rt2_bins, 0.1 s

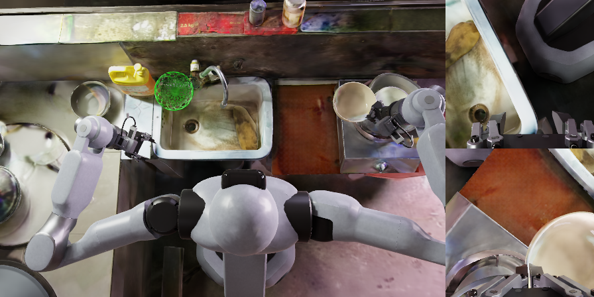R 330 -407 305, 22 16 -96, 73 63 27, 3. L 234 341 223, 0 -31 -95, -90 42 -14, 59. Camera -28 -6 1487, 21 7 -98, 1 -100 -6

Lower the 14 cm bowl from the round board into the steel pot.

0 131 105 127 128 128 112 255 120 153 126 123 130 140 86
